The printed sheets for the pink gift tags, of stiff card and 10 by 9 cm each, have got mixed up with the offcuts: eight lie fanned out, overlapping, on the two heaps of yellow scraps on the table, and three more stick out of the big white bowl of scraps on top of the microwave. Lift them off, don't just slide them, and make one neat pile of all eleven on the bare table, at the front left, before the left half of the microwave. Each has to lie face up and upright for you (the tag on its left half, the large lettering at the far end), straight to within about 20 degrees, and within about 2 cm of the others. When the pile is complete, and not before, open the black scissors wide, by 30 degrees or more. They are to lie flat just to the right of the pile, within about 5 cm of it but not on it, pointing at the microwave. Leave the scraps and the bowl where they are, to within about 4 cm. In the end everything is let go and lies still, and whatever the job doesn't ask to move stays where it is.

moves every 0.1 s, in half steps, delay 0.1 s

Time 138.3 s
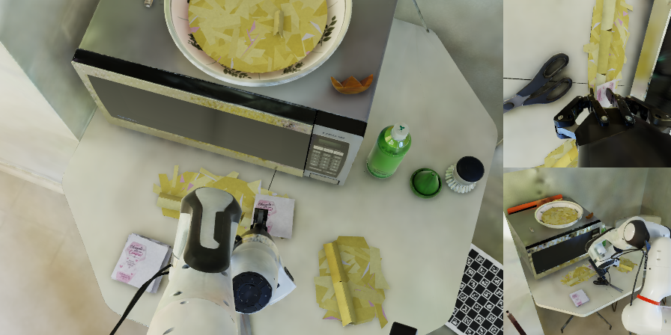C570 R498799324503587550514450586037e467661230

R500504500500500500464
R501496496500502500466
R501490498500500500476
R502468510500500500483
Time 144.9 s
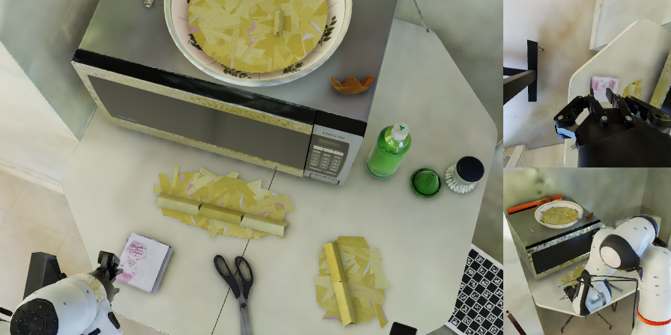C570 R427787295507594533519466592037e416633224

R527494502499504502481
R556488503493510505481
R574488503489512507483
R570490505489510507493
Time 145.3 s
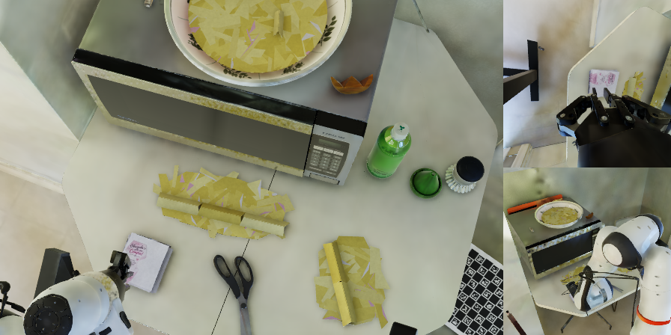C570 R435786295507595530525469592021e419632223

R561500502492512506500
R565502501492512506500
R568502503490514505500
R567500505489518507500
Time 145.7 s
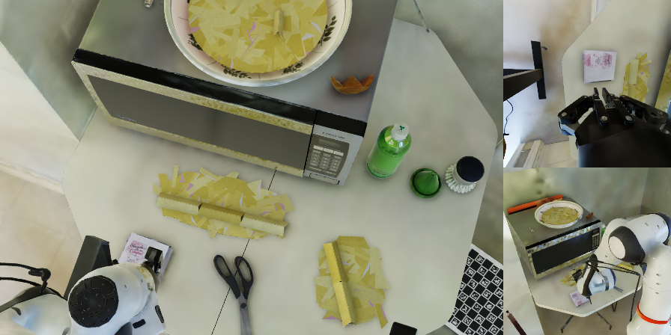C570 R449785295505597524534476591018e425632220

R564502505491520508500
R568502503492522506500
R572504502490526505500
R566504503489528507500
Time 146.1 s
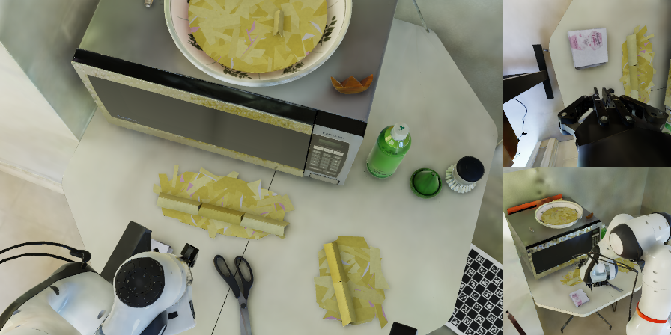C570 R463785295503598517550483585018e429633221

R564504505489530507500
R571504503490532505500
R572506502490534505500
R566506503490534505500
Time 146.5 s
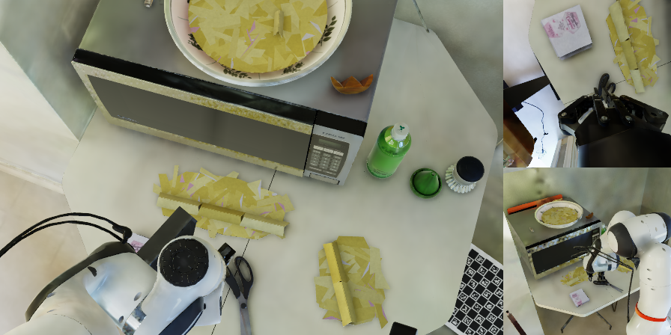C570 R477785295502599510569491572018e431635225

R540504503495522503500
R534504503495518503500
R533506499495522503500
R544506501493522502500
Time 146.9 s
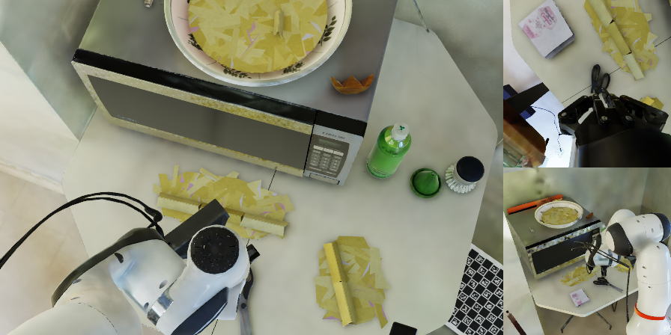C570 R485786296501600506581496559018e434638228

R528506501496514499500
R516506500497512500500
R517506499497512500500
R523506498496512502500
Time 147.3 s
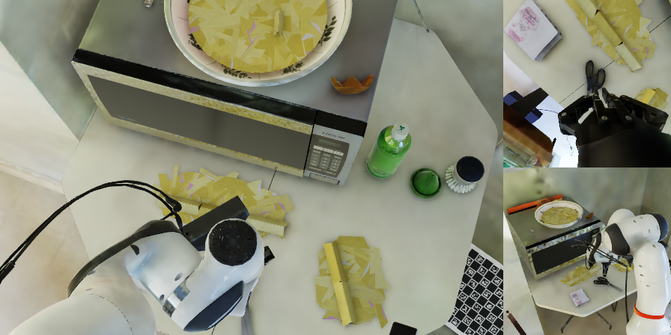C570 R491787296501600503587498550018e435640231

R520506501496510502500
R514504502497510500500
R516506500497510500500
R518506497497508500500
